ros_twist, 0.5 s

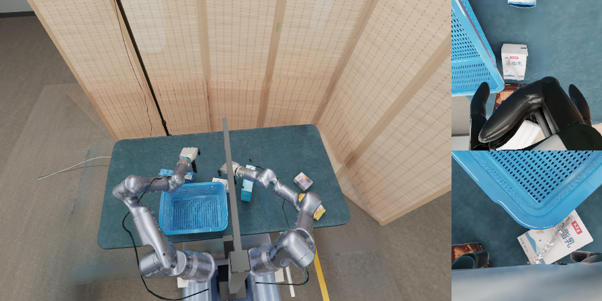R 453 -28 109, -33 21 -92, 68 73 -8, 91, tips -25 77 134, -33 152 135, -35 78 86, -46 79 69, -62 78 62. L 524 135 194, -9 -49 -87, 99 -17 0, 99, tips 27 72 135, 37 157 132, 37 79 83, 48 81 66, 63 81 57. Camera -137 18 1277, 56 -3 -83, -7 -100 -1

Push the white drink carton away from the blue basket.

right_twist: {linear: {x: -0.018, y: 0.007, z: -0.040}, angular: {x: 0.07, y: 0.15, z: -0.22}}
right_gripper: {position: 0.099}
right_thumb: {thumb_x: 0.000, thumb_y: 0.000, thumb_z: 0.000}
right_index: {index_x: 0.000, index_y: 0.000, index_z: 0.000}
right_middle: {middle_x: 0.000, middle_y: 0.000, middle_z: 0.000}
right_ring: {ring_x: 0.000, ring_y: 0.000, ring_z: 0.000}
right_little: {little_x: 0.000, little_y: 0.000, little_z: 0.000}
left_twist: {linear: {x: 0.000, y: 0.000, z: 0.000}, angular: {x: 0.00, y: 0.00, z: 0.00}}
left_gripper: {position: 0.099}
left_thumb: {thumb_x: 0.000, thumb_y: 0.000, thumb_z: 0.000}
left_index: {index_x: 0.000, index_y: 0.000, index_z: 0.000}
left_middle: {middle_x: 0.000, middle_y: 0.000, middle_z: 0.000}
left_ring: {ring_x: 0.000, ring_y: 0.000, ring_z: 0.000}
left_little: {little_x: 0.000, little_y: 0.000, little_z: 0.000}
